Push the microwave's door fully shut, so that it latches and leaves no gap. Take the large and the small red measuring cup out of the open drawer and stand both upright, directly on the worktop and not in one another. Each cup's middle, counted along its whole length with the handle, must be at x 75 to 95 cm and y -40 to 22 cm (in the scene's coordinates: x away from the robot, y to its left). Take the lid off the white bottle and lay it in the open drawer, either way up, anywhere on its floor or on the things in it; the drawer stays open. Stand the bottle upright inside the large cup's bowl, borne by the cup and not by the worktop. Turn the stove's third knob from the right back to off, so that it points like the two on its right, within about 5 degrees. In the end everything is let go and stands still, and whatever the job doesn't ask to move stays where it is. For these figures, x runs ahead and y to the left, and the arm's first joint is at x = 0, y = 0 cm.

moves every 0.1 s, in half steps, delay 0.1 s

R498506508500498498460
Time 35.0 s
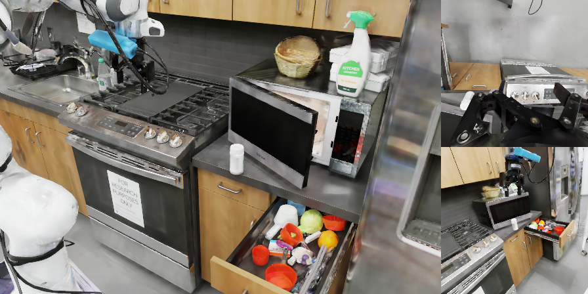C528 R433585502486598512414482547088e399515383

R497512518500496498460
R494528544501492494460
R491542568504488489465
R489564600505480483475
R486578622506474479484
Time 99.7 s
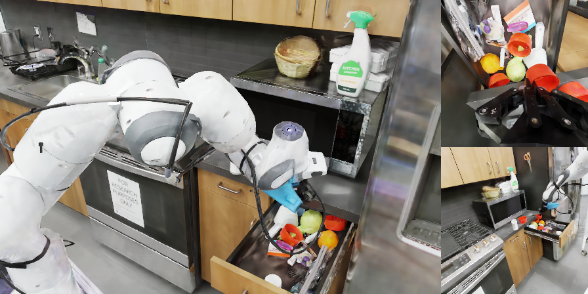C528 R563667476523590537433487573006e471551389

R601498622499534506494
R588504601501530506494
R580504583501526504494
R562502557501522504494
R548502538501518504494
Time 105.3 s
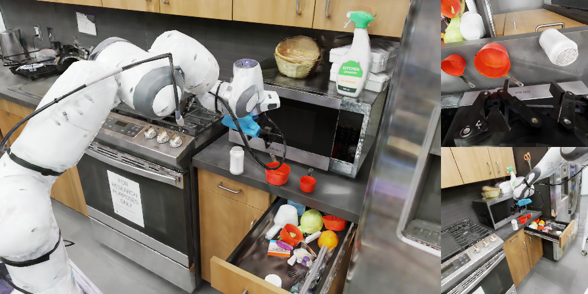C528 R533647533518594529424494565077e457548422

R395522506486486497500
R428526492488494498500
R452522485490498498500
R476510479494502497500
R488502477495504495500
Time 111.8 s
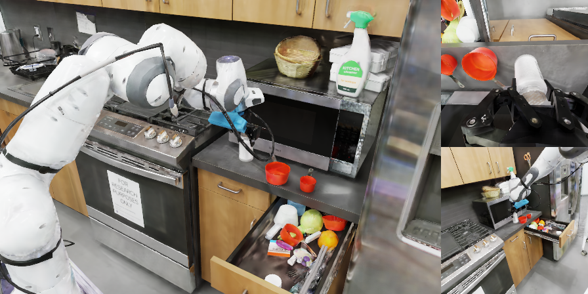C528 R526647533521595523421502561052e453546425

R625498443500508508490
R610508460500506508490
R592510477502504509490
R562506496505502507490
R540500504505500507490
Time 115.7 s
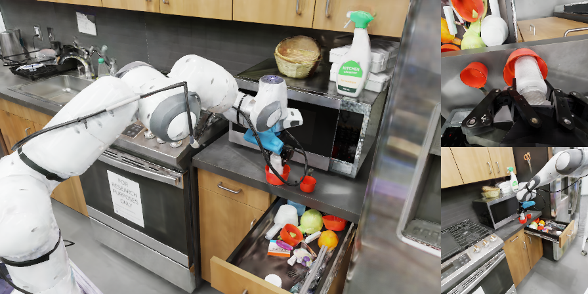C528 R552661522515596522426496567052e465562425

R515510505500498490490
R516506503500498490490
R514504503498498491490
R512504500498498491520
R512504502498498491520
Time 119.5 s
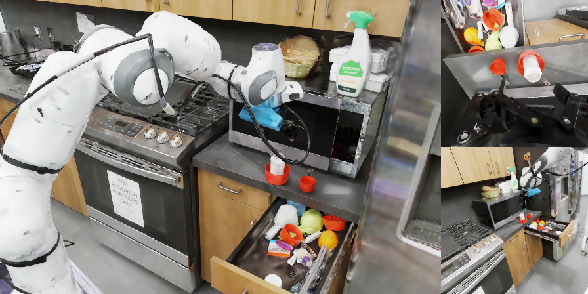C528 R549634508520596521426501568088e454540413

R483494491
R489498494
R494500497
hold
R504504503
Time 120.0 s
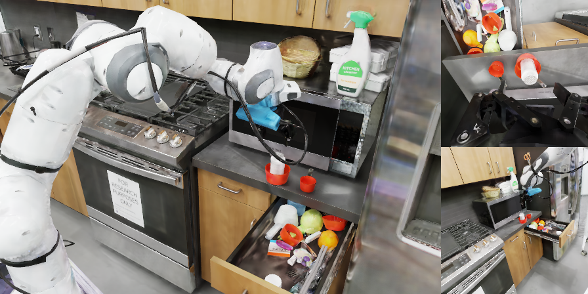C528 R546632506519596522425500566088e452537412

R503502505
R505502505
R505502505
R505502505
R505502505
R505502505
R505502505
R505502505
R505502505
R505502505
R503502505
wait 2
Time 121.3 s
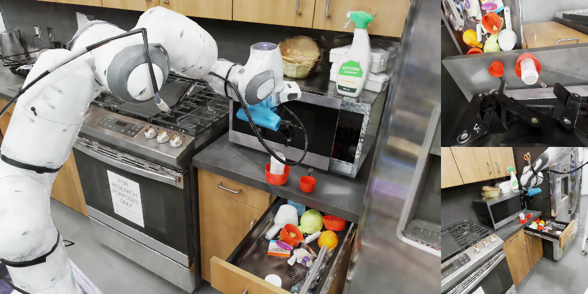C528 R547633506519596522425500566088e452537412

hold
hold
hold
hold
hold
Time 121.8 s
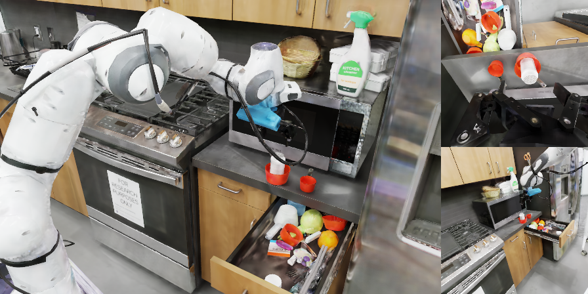C528 R547633507519596522425500566088e453538412

hold
hold
hold
hold
hold
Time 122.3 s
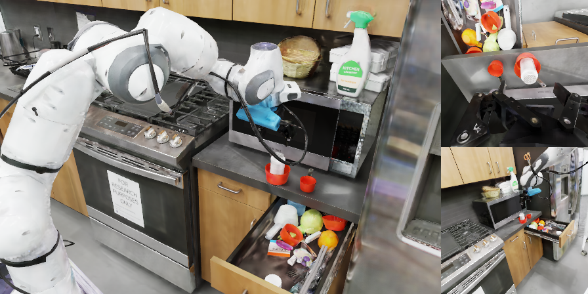C528 R547633507519596522425500566088e453538412

hold
hold
hold
hold
hold
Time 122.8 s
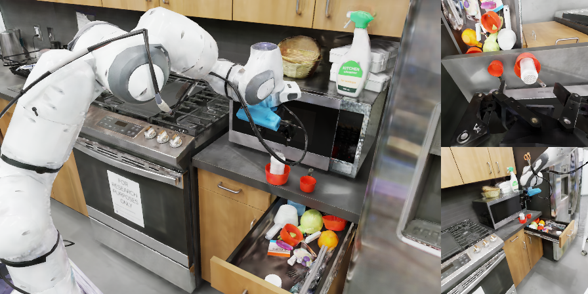C528 R547633507519596522425500566088e453538412

done
